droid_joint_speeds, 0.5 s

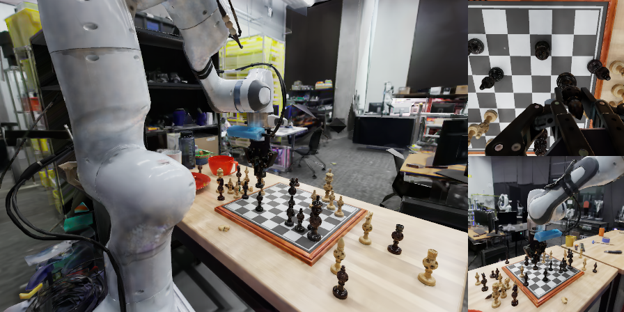R joints 9 -8 6 -137 0 131 15, 464 126 133, 2 -1 -100, -1 100 -2, 25. Camera -109 -381 387, 65 72 -24, 75 -67 0

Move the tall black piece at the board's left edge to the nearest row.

[0.02, -0.35, -0.08, -0.40, 0.00, 0.05, -0.06, 1.00]
